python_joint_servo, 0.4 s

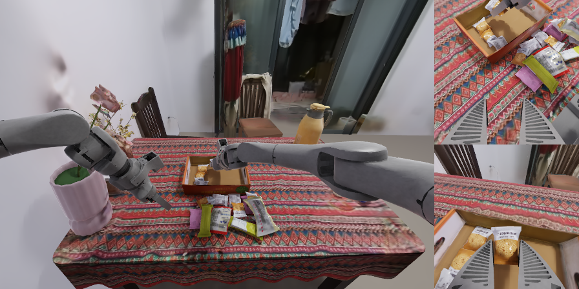R joints 18 -17 -96 -63 102 -18 -34, 751 16 62, 68 18 -71, 26 -97 -1, 53. L joints -27 80 86 -125 -94 63 12, 466 225 130, 27 -23 -94, -65 -76 0, 70. Base. Camera 48 23 677, 82 -1 -57, 0 -100 0
right.servo_j([0.320, -0.300, -1.677, -1.099, 1.775, -0.312, -0.590])
right.gripper.move(0.053)
left.servo_j([-0.469, 1.391, 1.503, -2.189, -1.640, 1.096, 0.210])
left.gripper.move(0.070)
base.move(0.000, 0.000, 0.000)

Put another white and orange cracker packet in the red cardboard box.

right.servo_j([0.282, -0.259, -1.685, -1.018, 1.747, -0.292, -0.542])
right.gripper.move(0.064)
left.gripper.move(0.071)
